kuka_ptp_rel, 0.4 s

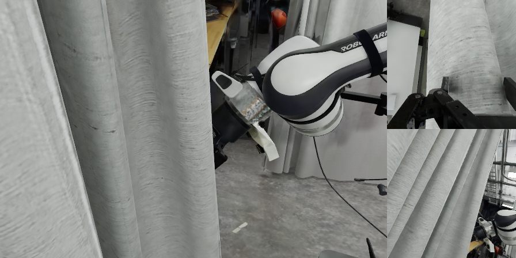R joints 42 -38 -62 -149 12 160 -65, 521 -99 337, 61 38 -69, -52 85 0, 69. Camera 307 372 736, 31 -80 -51, -93 -36 0

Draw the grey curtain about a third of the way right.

PTP_REL {A1 -0.93, A2 -0.39, A3 0.47, A4 -0.42, A5 -0.14, A6 -0.30, A7 0.14}
GRIP(88.2)
